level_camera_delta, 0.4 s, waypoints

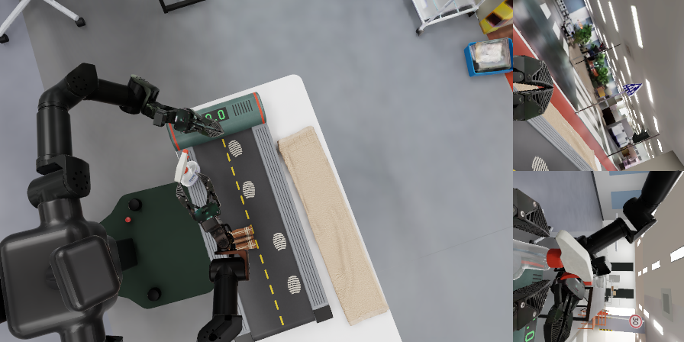R -225 1230 133, -51 5 86, 86 0 51, 60. L -116 1265 301, 95 -4 -32, -27 39 -88, 0. Camera 1477, 1 99 12, 100 -1 0

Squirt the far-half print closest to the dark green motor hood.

R483501529500500500500 L500500500
